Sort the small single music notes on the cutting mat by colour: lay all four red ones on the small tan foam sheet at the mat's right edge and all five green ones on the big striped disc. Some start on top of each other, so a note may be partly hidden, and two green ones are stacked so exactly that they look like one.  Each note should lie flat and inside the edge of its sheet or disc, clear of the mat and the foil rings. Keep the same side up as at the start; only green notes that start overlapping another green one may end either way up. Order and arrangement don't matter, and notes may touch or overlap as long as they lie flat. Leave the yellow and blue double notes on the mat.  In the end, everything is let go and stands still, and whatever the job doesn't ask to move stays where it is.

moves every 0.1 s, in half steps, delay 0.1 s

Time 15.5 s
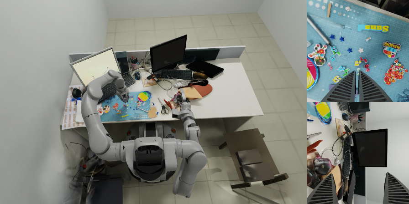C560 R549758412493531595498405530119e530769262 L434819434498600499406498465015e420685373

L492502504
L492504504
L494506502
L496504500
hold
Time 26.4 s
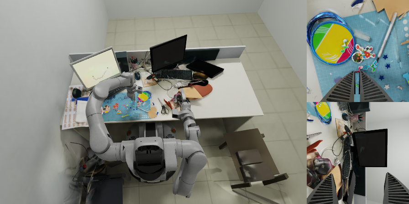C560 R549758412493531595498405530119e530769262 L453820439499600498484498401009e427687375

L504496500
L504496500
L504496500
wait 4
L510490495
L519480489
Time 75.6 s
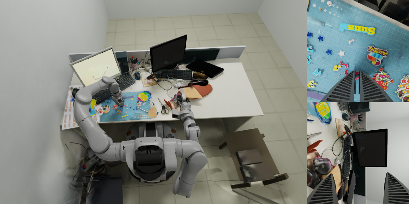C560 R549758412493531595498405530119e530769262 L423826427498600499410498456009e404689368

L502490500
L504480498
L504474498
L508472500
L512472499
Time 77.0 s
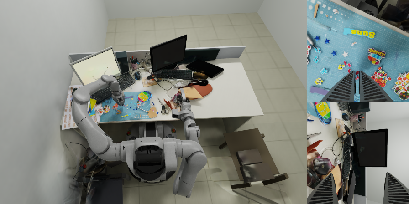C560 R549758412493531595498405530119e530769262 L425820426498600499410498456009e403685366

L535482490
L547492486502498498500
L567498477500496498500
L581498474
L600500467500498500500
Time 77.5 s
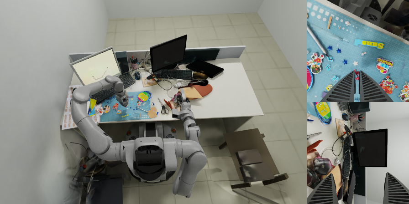C560 R549758412493531595498405530119e530769262 L439817422499600499411499454009e405682366

L612500462500498500500
L618500458500496500500
L620502458
L618504456500498502500
L616506454500498502500e557512523
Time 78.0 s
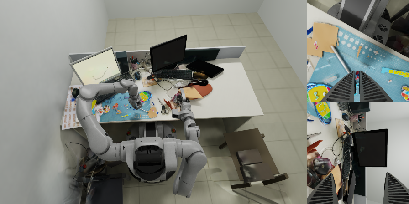C560 R549758412493531595498405530119e530769262 L465816414499600500413499451009e413680370

L604510457500498502500e555518521
L592518457498498500500
L574526466
L561530473498498500500
L541528484
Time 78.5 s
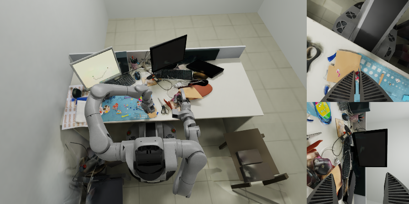C560 R549758412493531595498405530119e530769262 L487819405499600500414499449009e425684374

L529526489
L514520495
L506514496e516500501
L502508500500500500514e510496500
L502500504502500500512
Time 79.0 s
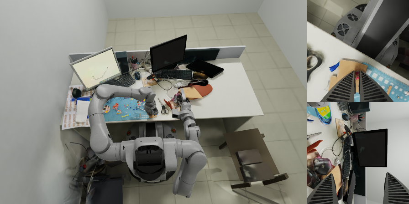C560 R549758412493531595498405530119e530769262 L492824403499600499414498448011e431687375

L504500502502500500507
hold
hold
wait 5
L492488504500500500507
L484476507500502500507
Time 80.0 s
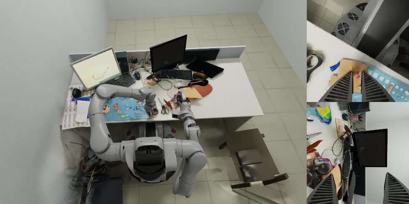C560 R549758412493531595498405530119e530769262 L492824403498600500414499448021e431686375

L461470516498502500494
L443470523498502500491
L416478536500502500495
L400484543500504500500
L383492548
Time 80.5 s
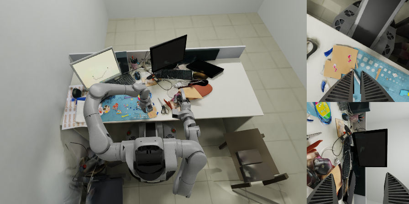C560 R549758412493531595498405530119e530769262 L479818409499600499413499451015e422682373

L373496554500502500500
L369498554500504500500
L371498554
L379498550500502500500
L388502546500504500500
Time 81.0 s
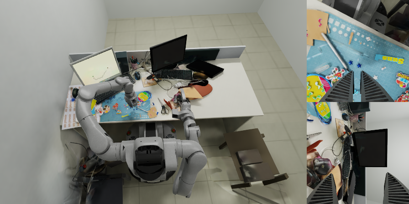C560 R549758412493531595498405530119e530769262 L447817423499600500411499454015e409683369

L408510533
L425514522
L449514513498500500500
L466514506
L482510499
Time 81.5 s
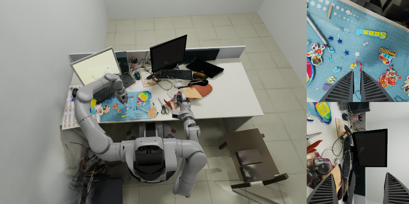C560 R549758412493531595498405530119e530769262 L431819430499600500410499456015e406686368

L492506498
L494504496
L496504496
L496504496
L496504496
L496502498
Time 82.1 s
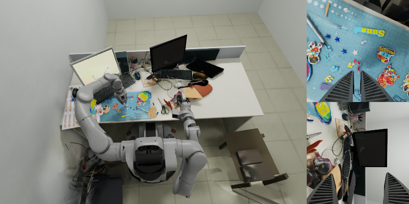C560 R549758412493531595498405530119e530769262 L430819430499600500410499456015e407686368

L498502500
hold
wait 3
L498506498498492500500
L498510498498482500500
L496518498500476502500
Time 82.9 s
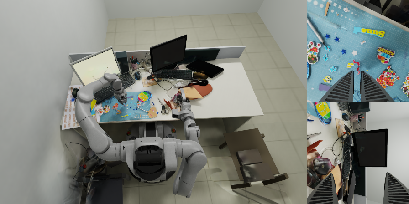C560 R549758412493531595498405530119e530769262 L430820430499600499412499453016e407687369

L498522496500474502500
L500522496498484500500
L500520496
L502514498
L504510498
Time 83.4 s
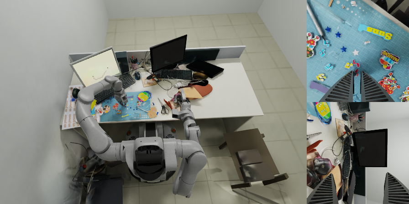C560 R549758412493531595498405530119e530769262 L429825429498600499419498442016e407689369

L504506500
hold
L502502502502500500495
L502502500502500500495
L500502500500500500495
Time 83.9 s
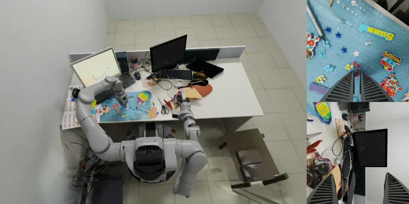C560 R549758412493531595498405530119e530769262 L430826429499600499419498442012e407690369

L500500502500500500495
L500500500500500500495
L502498498500500500495
L502498500500500500495
L500498500500500500495
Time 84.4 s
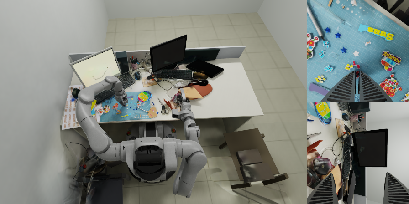C560 R549758412493531595498405530119e530769262 L430826429499600499419498442007e407690369

L500498500500500500509
hold
L500492500
L500486500
L502478498
L504474498
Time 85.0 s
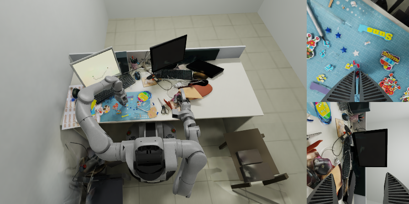C560 R549758412493531595498405530119e530769262 L430824429498600499418498442007e406689369

L508472498
L512474499
L510484500
L506492502
L504496502
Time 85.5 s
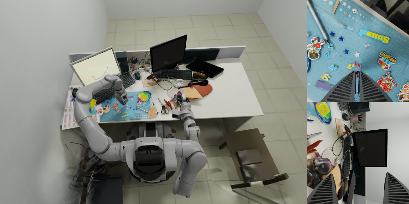C560 R549758412493531595498405530119e530769262 L431820428498600499418498442007e405686368

L504496502
L504496500
hold
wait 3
L506492498500498500500
L514486495500496500500
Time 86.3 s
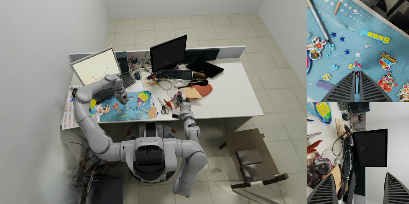C560 R549758412493531595498405530119e530769262 L432819428498600499419498442007e405685368

L533488490500492500500
L545496486500490500500
L567500477500486500500
L581500472500482500500
L600500465502480500500
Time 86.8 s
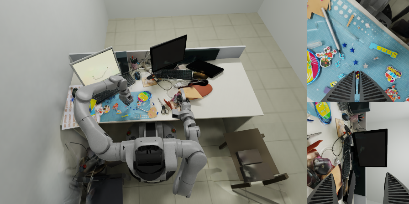C560 R549758412493531595498405530119e530769262 L445817424499600498426498433007e408683368

L610500461502478502500
L618500458500476502500
L620504458500474500500
L618508454500476500500
L614508454500476502500
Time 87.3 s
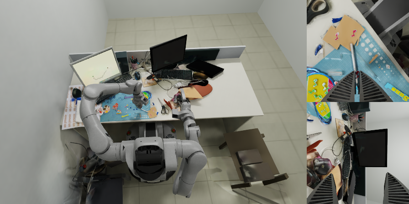C560 R549758412493531595498405530119e530769262 L472816416500600499442499419007e418682372

L604514457500480502500
L592520463500482502500
L574526470500484502500
L559530477500488500500
L539530484500492500500
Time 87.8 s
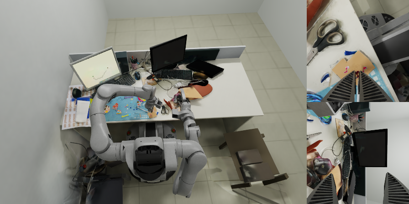C560 R549758412493531595498405530119e530769262 L495819407499600499457499410007e433687375

L525528489
L512522495
L506516498
L500508500500498500514
L500506502500498500512
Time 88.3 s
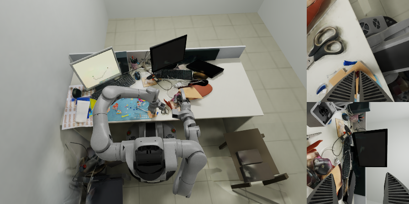C560 R549758412493531595498405530119e530769262 L499823405499600498459498409009e438691376

L500504502500500500507
hold
hold
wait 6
L494488504500498500500
L486476505500496500500
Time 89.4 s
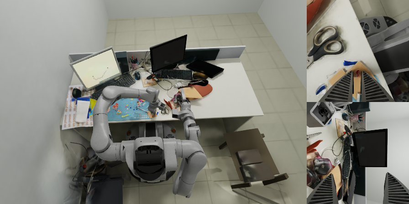C560 R549758412493531595498405530119e530769262 L499824406499600498459498409017e437691376

L468468508500490500500
L453466512500486500500
L431474521500482500500
L419480526500478500500
L396490531500472500500
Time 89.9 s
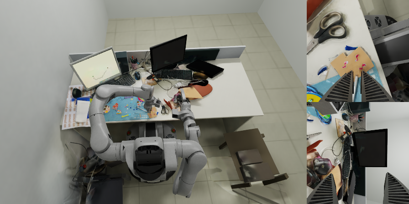C560 R549758412493531595498405530119e530769262 L486818409499600498470498404017e427688374

L384494534500470500500
L376496536500468500500
L378496536500468500500
L380496534500468500500
L380496536500466500500e433508473
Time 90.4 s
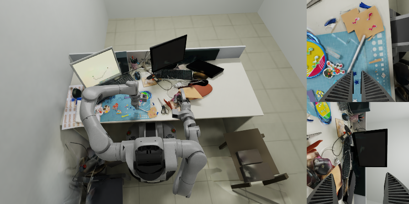C560 R549758412493531595498405530119e530769262 L457818418499600498496498400017e410687370

L392496531500470498500e441510475
L401502525500474500500
L423506518500480500500
L439508517500484500500
L459510510500488500500
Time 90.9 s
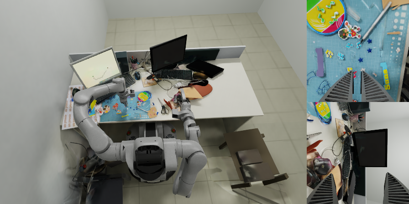C560 R549758412493531595498405530119e530769262 L437818425500600499515499401017e401688366

L472510507500492500500
L488506503
L496502502
hold
hold
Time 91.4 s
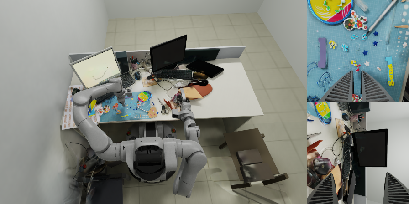C560 R549758412493531595498405530119e530769262 L433820426500600498519498402017e400690365

L500514502
L500528500
L502528498
L502522500
L502512502
L502508502
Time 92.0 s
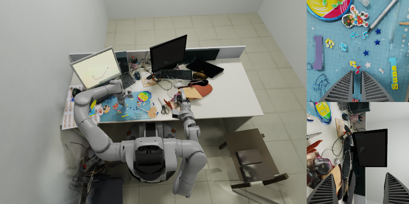C560 R549758412493531595498405530119e530769262 L432825425500600498519498402017e400692366

L502504502
L504502502
L504502502500502500495
L504502502500502500495
L504502500500500498495
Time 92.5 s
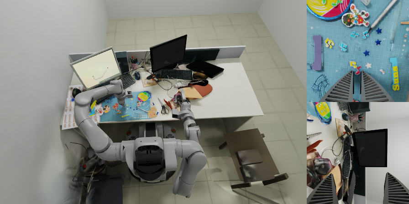C560 R549758412493531595498405530119e530769262 L432826426500600498519498402015e400693366

L502502500500500498495
L502504500500500500495
L502502498500500500495
L502502498500500500495
L502500498500502500495
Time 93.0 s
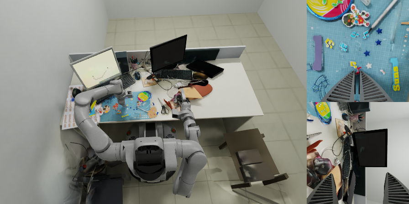C560 R549758412493531595498405530119e530769262 L432826426500600498520498402008e400693366

L502500498500502500509
hold
L502496496
L502494494
L502490494
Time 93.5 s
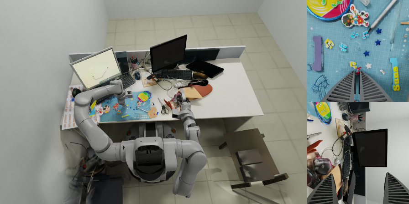C560 R549758412493531595498405530119e530769262 L433826425500600498519498402008e400693366

L500486496
L500480496
L502476496
L508474496
L512474495
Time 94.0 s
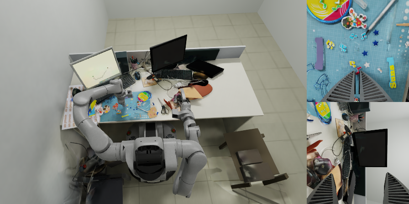C560 R549758412493531595498405530119e530769262 L433822425500600499518499402008e399691365

L510482495
L506490498
L504496498
L504496498
L504496498
L502496498
L502496498
hold
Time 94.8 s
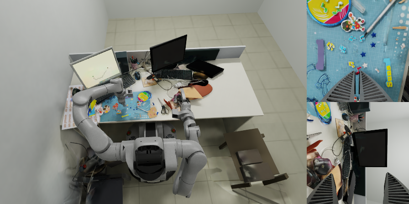C560 R549758412493531595498405530119e530769262 L434820425500600499519499402008e399689365

hold
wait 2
L510490498500504500500
L520482497500510500500
L544486492500524500500
L565496489500534500500
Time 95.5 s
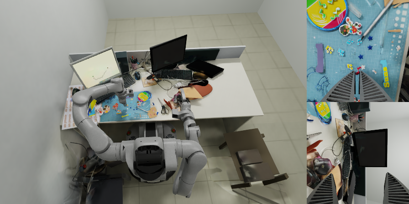C560 R549758412493531595498405530119e530769262 L438817423500600498512498401008e402688366

L595500483500550500500
L615500480502560500500
L631500476500568500500
L633500475500570500500
L631506476500568500500
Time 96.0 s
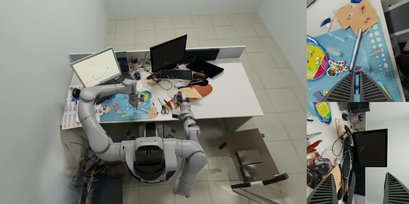C560 R549758412493531595498405530119e530769262 L463817418500600498468498405008e412686370

L625512476500564500500
L605522477500554500500
L587528480500546500500
L557528487500530502500
L535528490500518502500
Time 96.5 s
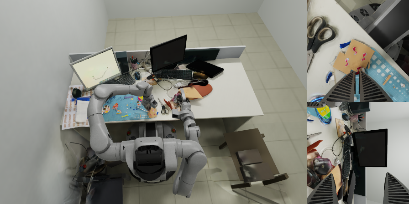C560 R549758412493531595498405530119e530769262 L490820413499600499427498431008e429688375

L514524495500510500500
L504518498
L498510502500500500514
L498506504500500500509e508496500
L498506504e508494500
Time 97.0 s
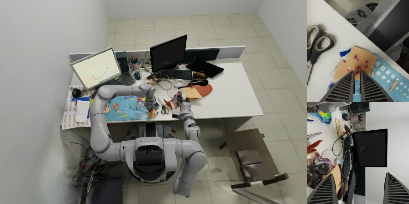C560 R549758412493531595498405530119e530769262 L491824412499600498425498434018e432690376

L500500506
hold
hold
hold
hold
hold
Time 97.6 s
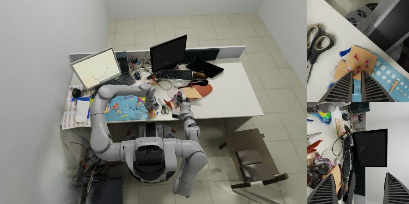C560 R549758412493531595498405530119e530769262 L491824412499600498425498434018e433689376

hold
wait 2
L496488498
L490474500
L474466499500496500540
L464464498500494500540
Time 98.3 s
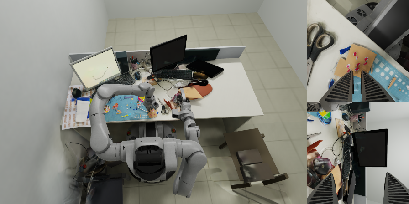C560 R549758412493531595498405530119e530769262 L490821413499600499425498434026e431687375

L446462499500492502540
L432460499500492502540
L422446502500490500540
L416432502500488500539
L414426502500488500524e438436459
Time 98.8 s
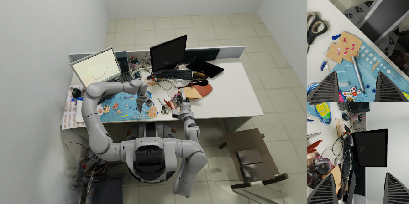C560 R549758412493531595498405530119e530769262 L473809413498600499430498429108e418677370

L414424502500490500511e442438455
L425424508502492498500
L430432505500492498500
L442446501500492500500
L454456500500494500500e480466469
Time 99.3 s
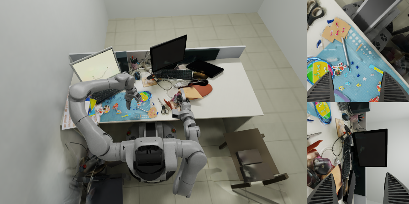C560 R549758412493531595498405530119e530769262 L456794414498600499435498424118e406667361

L470472497e495468480
L486476503500498498500
L494488504
L496496500
L498500496
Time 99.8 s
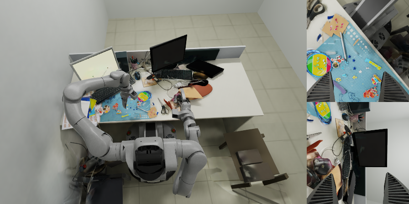C560 R549758412493531595498405530119e530769262 L450789414499600499437498423118e403662357

L498500496
L500500496
hold
hold
hold
hold
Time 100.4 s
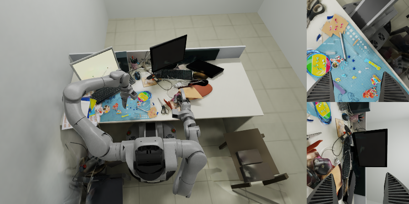C560 R549758412493531595498405530119e530769262 L450789414499600498437498422118e403662357

hold
hold
hold
hold
hold
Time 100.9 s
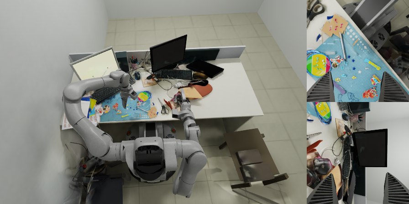C560 R549758412493531595498405530119e530769262 L450789414499600498437498422118e403662357

hold
hold
hold
hold
hold
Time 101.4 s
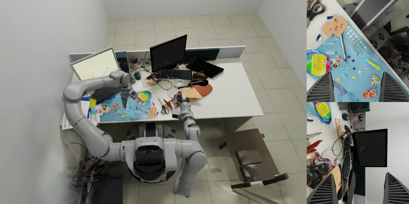C560 R549758412493531595498405530119e530769262 L450789414499600498437498422118e403662357

done
